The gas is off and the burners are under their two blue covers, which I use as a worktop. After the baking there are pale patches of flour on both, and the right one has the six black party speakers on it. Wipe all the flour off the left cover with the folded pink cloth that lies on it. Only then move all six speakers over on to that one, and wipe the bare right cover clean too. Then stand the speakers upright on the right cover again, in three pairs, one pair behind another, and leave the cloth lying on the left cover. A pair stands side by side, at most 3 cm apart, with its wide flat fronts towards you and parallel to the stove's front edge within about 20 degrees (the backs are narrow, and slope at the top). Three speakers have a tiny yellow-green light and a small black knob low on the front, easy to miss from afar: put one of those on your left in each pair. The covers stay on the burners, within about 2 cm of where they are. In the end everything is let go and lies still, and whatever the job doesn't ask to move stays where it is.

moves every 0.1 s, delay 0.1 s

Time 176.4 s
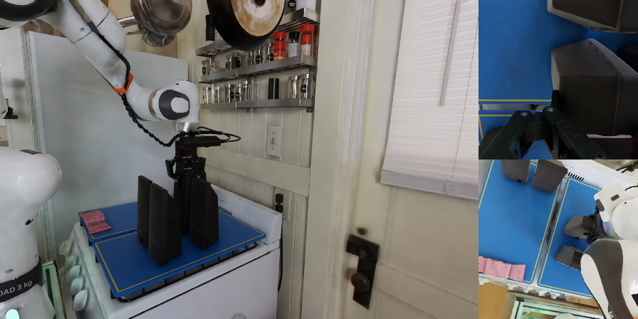C510 R458563458500600500423500436059e397450367

R503499503
R501499502
hold
R497500500
R497500500
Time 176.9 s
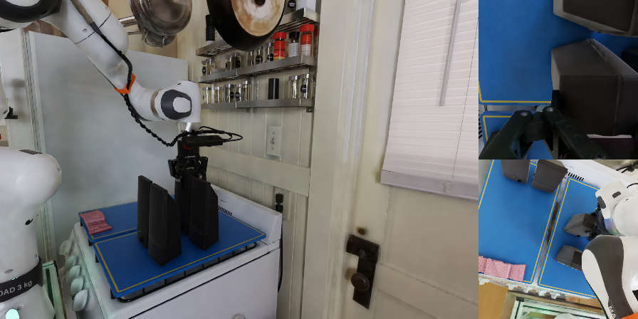C510 R460563459500600500423500436059e397450369

R497500499
R498500499
R498500499
R498500499
R498500499
R498500499
R497500497500500500528
R496500495500500500528
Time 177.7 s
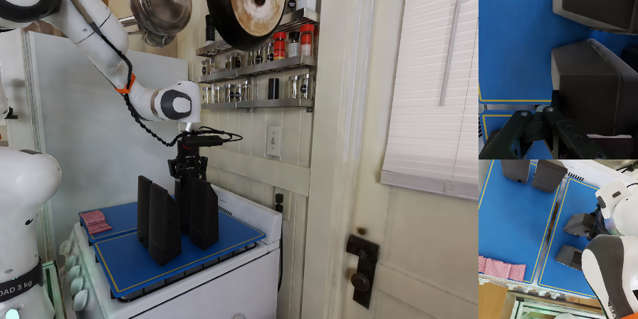C510 R459563459500600500423500436059e397450368

R494500493500500500528
R493500490500500500522
R492498491500500500513
R491495491499500500505
R485477499
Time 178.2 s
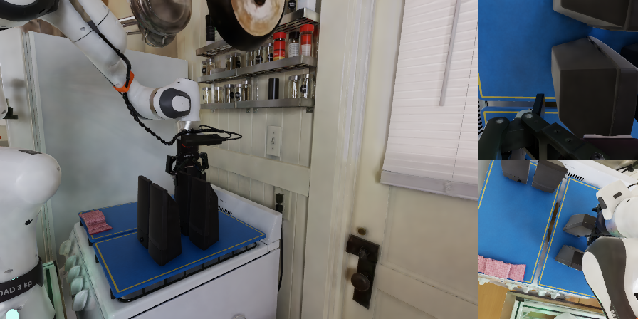C510 R459561460500600502423501436087e397449366

R479460506
R472451521
R469449534
R474466551497502499500
R481485565497502499500
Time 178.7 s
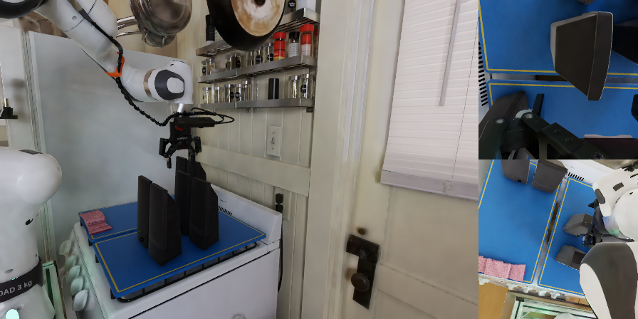C510 R449544469500600504424502435087e395450367

R499501583496502500500
R515511597494503500500
R528515600493502499500
R535516600493501498500
R531516578493500498500
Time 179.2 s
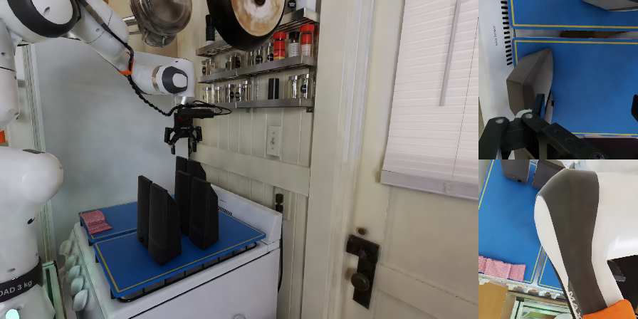C510 R450541500499600505423502436087e396454389

R527513556494500498500
R520510531495500499500
R513505516496500499500
R507502506497500500500
R503501501497501500500
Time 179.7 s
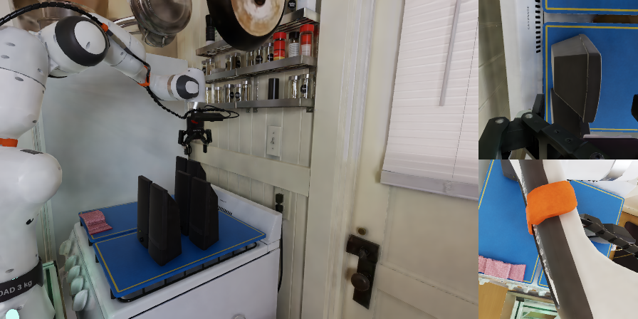C510 R456544515500600503424502436087e398463408

R501503499497501500500
R501505499497501500500
R501506500
R502506500
R502503500
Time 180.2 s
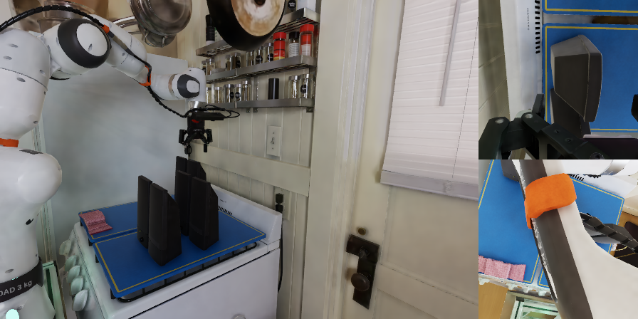C510 R456544515500600501424500435087e398464410

hold
hold
R499498499
R499498499
R498499499
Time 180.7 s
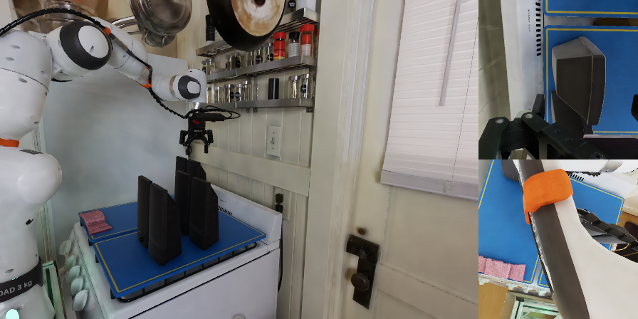C510 R457545515500600500423500436087e398465411

R498500499
R498500499
R498500499
R498500499
R498500499
R499501500500499500500
R499503501500498500500
R500513501
R501524502500497500500
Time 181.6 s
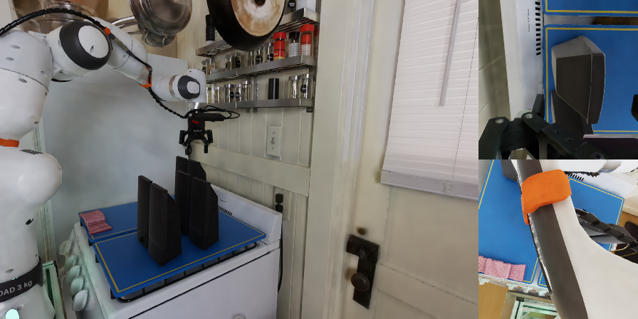C510 R457545515500600500423500436087e398465411

R501540502500497500500
R502552504501497500500
R503552505502497499500
R503547505502497499500
R502532505503497499500
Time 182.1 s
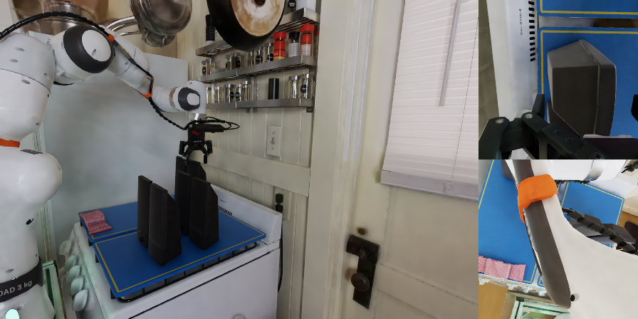C510 R457560514500600497423498436087e398467413

R502518506503497500500
R501508506503497500500
R502503506503497500500
R502503506503498499500
R502503506503498499500
R502503506503498499500
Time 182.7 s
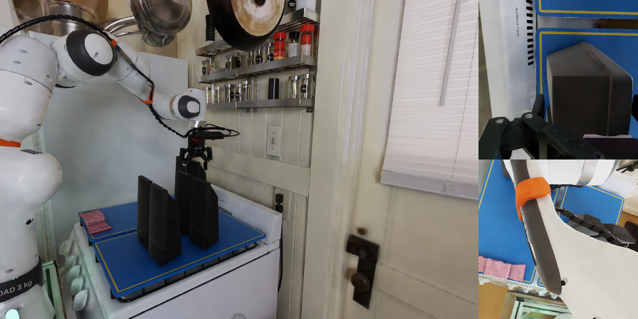C510 R457563514500600498424498435087e398468415

R501503504503498500500
R501503502
R501502500
hold
hold
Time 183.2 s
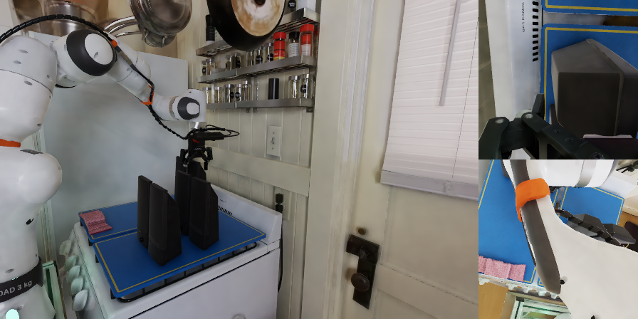C510 R457564516501600500425500434087e398468415

hold
hold
R499499499500500500460
R499498500500500500460
R499498500500500500460
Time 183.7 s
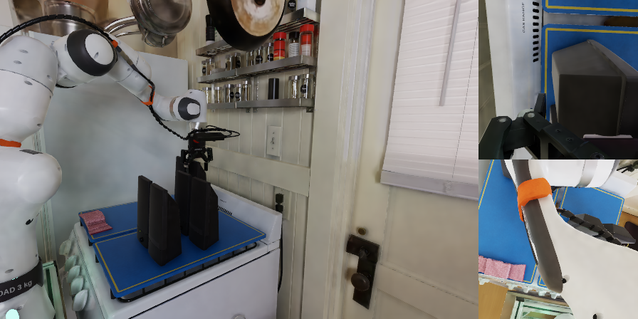C510 R457564515500600500425500434075e398468415

R499499499500500500460
R500499499500500500460
R499500498499500500460
R499500498499500500460
R499500498499500500460
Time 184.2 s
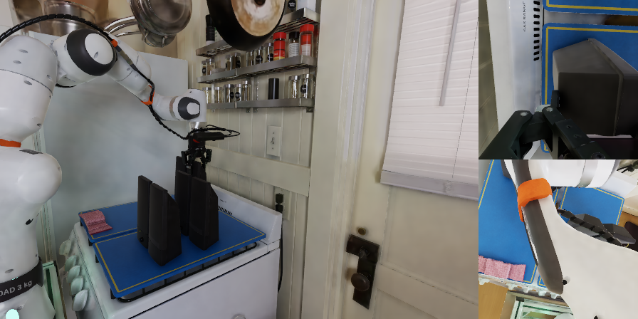C510 R457564516500600501425501434059e398468414

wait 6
R500492501
R501484503
R503476505
R505469509
R507473510
R508479508
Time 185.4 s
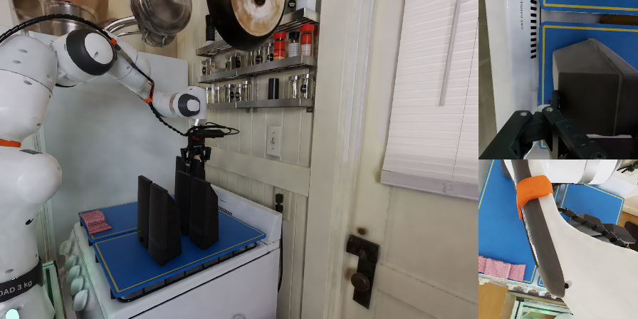C510 R456559516499600500425499434059e398468414

R508487506
R507491505
R507492505
R507492505
R507493505
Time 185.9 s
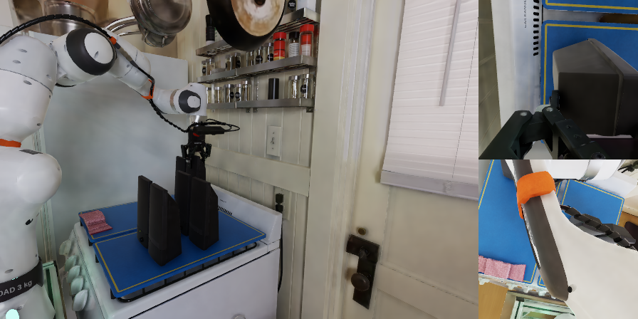C510 R456557517499600500425499434059e399468414

R506496504
R504499503
R503502502
R502503502
R501503501
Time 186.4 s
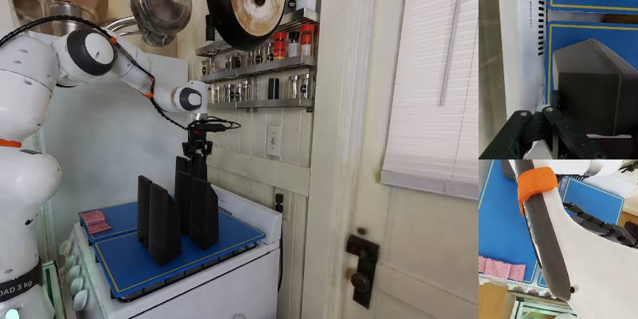C510 R458556518500600500425500434059e399468414

hold
hold
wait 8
R500500497
R501500496
R508500486
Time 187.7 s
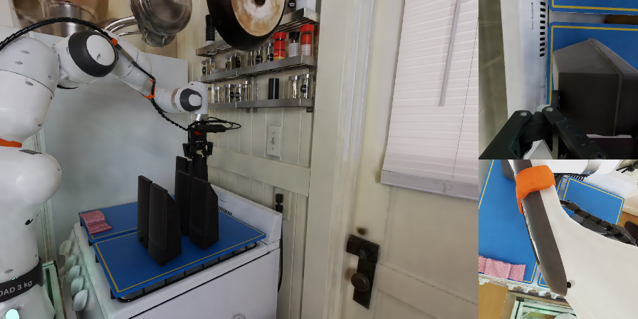C510 R458556518501600500425500434059e399468415

R515500475
R525501456
R533500441
R539500430
R542499427504499501490
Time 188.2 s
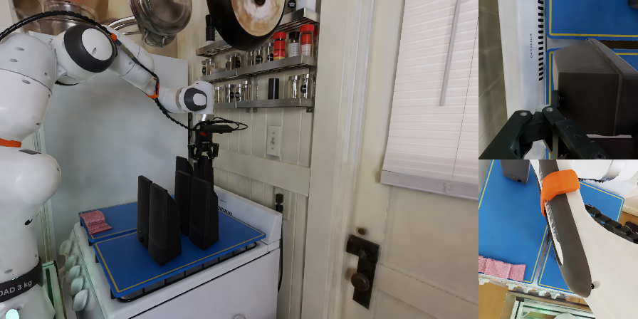C510 R469556504501600496423498436059e401465410

R543500427504499501490
R543500429504499501490
R543501432504498500490
R544502434504498499490
R542503439504498499490
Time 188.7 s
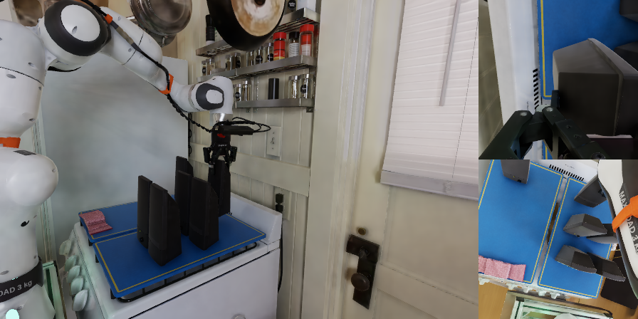C510 R489556476499600496422497437059e405460399

R540503443504498499490
R531506456504497499490
R523509469504497499490
R511511485504497498490
R504512496504497498490
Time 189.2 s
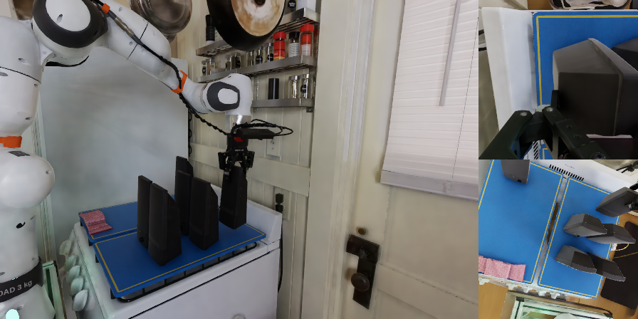C510 R502558458499600497422497438059e408458394

R500511502504498498490
R499509504504498499490
R500510505504498499490
R500511506504498499490
R500513506504498499490
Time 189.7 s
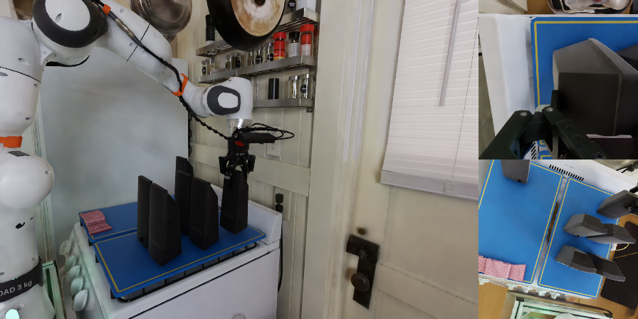C510 R502560457499600497422497437059e408458394

R501514507504498499490
R501512507504498499490
R502509507504498499490e504500497
R502506507504498499490e503499496
R503505506504499499490
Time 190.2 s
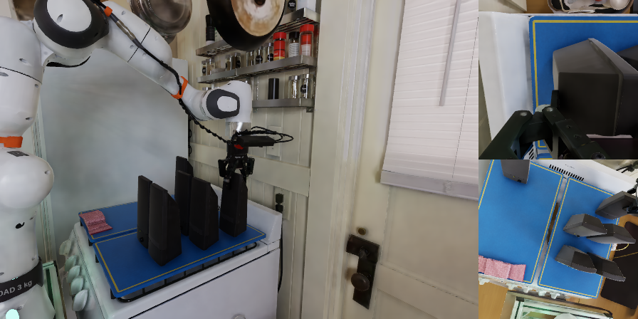C510 R501563457498600497423497437059e408458394

R504503505504499498490
R504502504504499498490
R502502503503499499490
R499502502
R498501501
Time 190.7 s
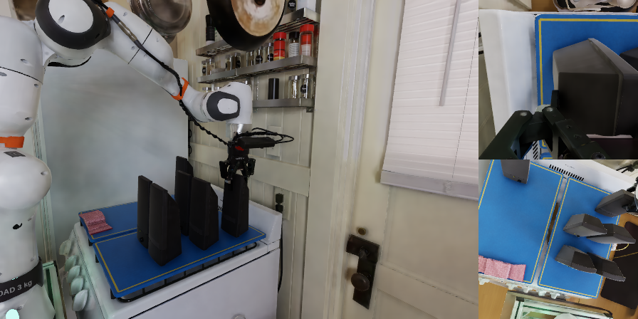C510 R502564458500600499423499436059e409458394

R498500501
R498500501
R498500501
R498499502
R498499501
